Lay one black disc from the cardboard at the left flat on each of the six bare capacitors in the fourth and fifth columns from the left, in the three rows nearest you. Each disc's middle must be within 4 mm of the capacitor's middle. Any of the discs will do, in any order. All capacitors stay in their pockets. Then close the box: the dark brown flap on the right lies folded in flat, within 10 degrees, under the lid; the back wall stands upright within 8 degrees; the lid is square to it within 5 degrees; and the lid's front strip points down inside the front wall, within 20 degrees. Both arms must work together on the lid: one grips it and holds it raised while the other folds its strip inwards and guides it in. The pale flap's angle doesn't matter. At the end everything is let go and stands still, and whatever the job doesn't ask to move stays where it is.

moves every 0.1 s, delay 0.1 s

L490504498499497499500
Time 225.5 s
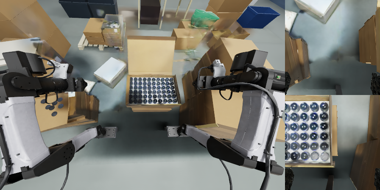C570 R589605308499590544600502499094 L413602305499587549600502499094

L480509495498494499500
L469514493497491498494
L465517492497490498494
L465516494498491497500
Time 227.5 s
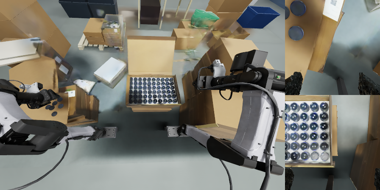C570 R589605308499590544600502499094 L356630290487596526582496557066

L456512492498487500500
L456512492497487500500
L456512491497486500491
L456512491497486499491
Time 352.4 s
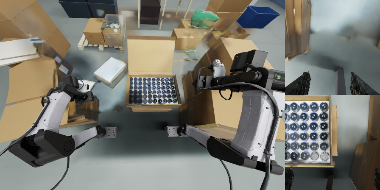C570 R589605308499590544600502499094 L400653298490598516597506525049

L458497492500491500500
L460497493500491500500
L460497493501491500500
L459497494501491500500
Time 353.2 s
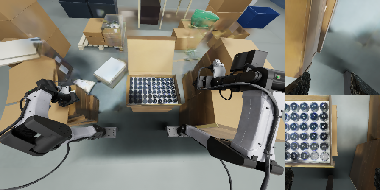C570 R589605308499590544600502499094 L372653293486598511589508546049

L457497493501490501500
L457497493501489501500
L458497492501489501500
L458498492501489501500
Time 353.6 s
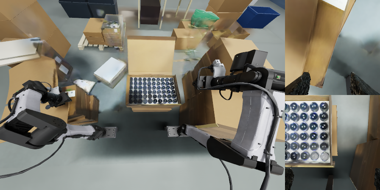C570 R589605308499590544600502499094 L357653292484598510583508556049

L458498491500489501500
L459498490500489500500
L459498489499488500500
L460498487499487499500
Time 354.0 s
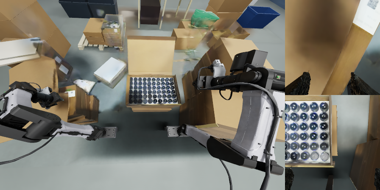C570 R589605308499590544600502499094 L342652292480598509576509564049

L462499486498487499500
L462501485498486499505
L462501485498486498505
L463502484498486498500
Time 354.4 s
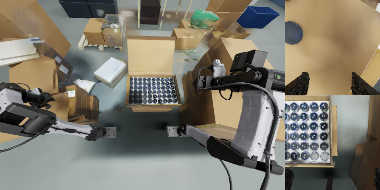C570 R589605308499590544600502499094 L327652291478597508569509572052

L466507484498487498500
L472512484497488498500
L478514485497489498500
L482513486497491499500
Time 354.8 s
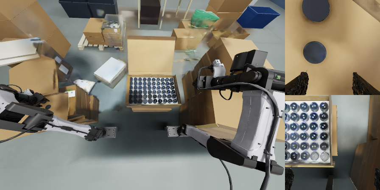C570 R589605308499590544600502499094 L315654290477597507562509578053

L486510487498492499500
L489509488498493499500
L492510489498494500500
L495511489498495499500
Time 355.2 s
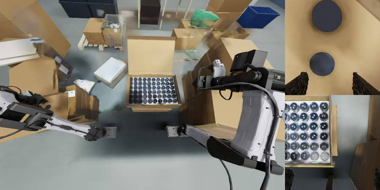C570 R589605308499590544600502499094 L310657289477597505559509580053

L496511490499495500500
L496514489498496499500
L495515490499496500500
L494517490499496500500
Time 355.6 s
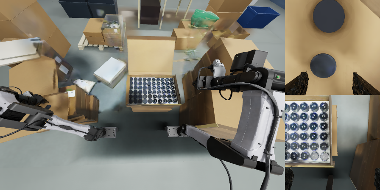C570 R589605308499590544600502499094 L309658288477597505558509581053

L495515491499496500500
L496512491499496500500
L497510491498496499500
L498510491498496499500
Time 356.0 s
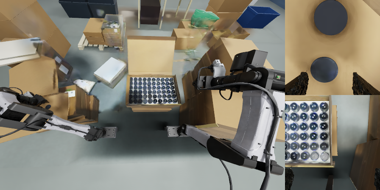C570 R589605308499590544600502499094 L309660288477597505558510581053

L498509491498496499500
L498506491499496500500
L498505492499497500500
L499504494
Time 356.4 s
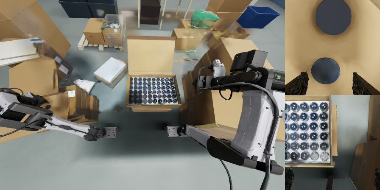C570 R589605308499590544600502499094 L308661287478597504557510582053

L499501497
hold
hold
hold
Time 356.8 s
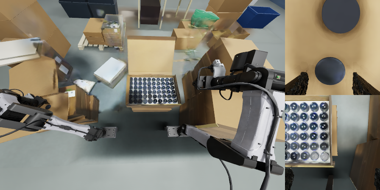C570 R589605308499590544600502499094 L308662286478597503555510583053

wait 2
L501504500500500499500
L501507500
L501509499499500498500
L500508499
L500509499
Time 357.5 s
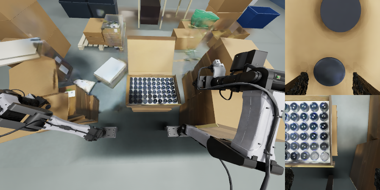C570 R589605308499590544600502499094 L308664286478598503555510583053

L499510499499499498500
L499511499
L499512498499499497500
L499508499
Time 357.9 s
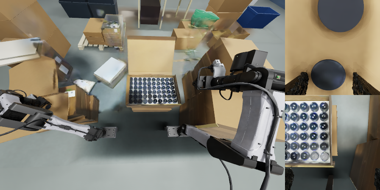C570 R589605308499590544600502499094 L309666285480598502555510583053

L499506499
L499506499499500498495
L499506499499500498495
L499506499499500499495
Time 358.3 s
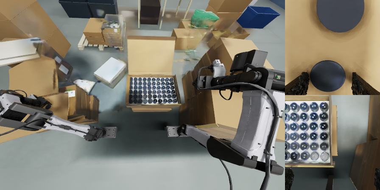C570 R589605308499590544600502499094 L309666286480598502555510583050

L500505498499500498495
L500506498499500498495
L500505498499500498495
L501505497499500499495
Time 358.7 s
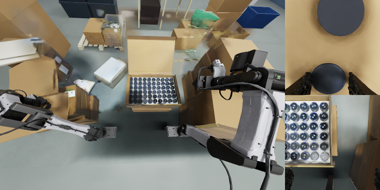C570 R589605308499590544600502499094 L308666286480598502555510583043

L502505497499500499495
L502505497499500499495
L503505497499500498495
L503505497499500498495
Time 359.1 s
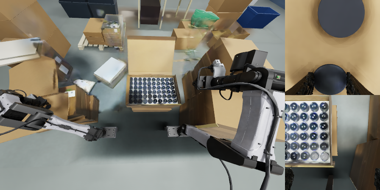C570 R589605308499590544600502499094 L308666286480598502555510583039

L503505497499500498495
L502505497499500499508
L502505498
L502505497
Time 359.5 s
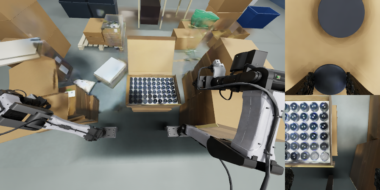C570 R589605308499590544600502499094 L308666286480598502555510583039

L503505497
L503505497
L503505497
L503505497
L503505497
R501511501499498500495 L504498498500500499506
R503522503498496499495 L504491498500500501500
R505535505497493499492 L504484498
R507538507498491498492 L504477498500500500500
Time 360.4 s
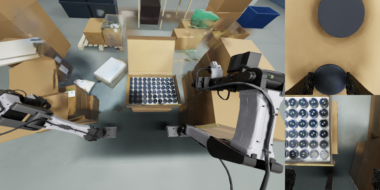C570 R589610308498592540600502500088 L308666286480598502555510583039

R507537509500490498492 L503470499
R506536511501489498492 L513462501500503500500
R506537512501489498492 L524460503500505499500
R506536512501489498492 L535461504499508498500
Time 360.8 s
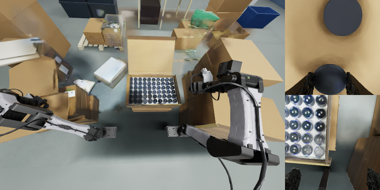C570 R591624309496594533600501508076 L308662285480598501555510583039

R507539513501489498492 L544460507501510500500
R507542513500489498492 L551461512502513502500
R507545513498489499492 L551464516503515504500
R506546513499490499492 L545468520505516506500
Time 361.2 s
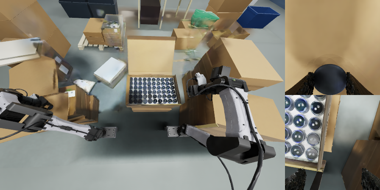C570 R593637310495595530598499518064 L321660284488599498561509579039

R504546512500492500492 L541473520506515507500
R503545510500493500492 L540475520507515507500
R501540509501494500492 L540475520507515507500
R500537508502496500492 L541475521507515507500
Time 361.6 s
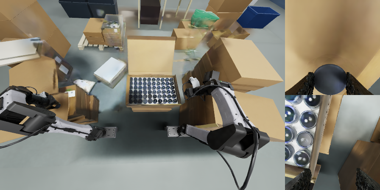C570 R594651312494596526597499525052 L336659286489599499570508571039

R499534507502497500492 L541476521508515506500
R498526506502498501492 L543478520508514505500
R498520506501498501492 L543479519508514505500
R498515505501498501492 L544479519508514504500
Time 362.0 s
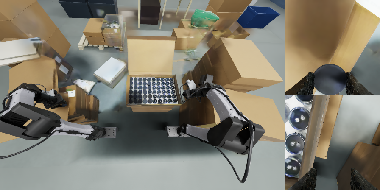C570 R594660312495596527597498526039 L349658289489599500578509562039

R497512503500498501492 L545480520508515504500
R497511500500498502492 L546481520508515503500
R496509499499498502492 L547483518508514502500
R496508498499498502492 L548483517508514502500
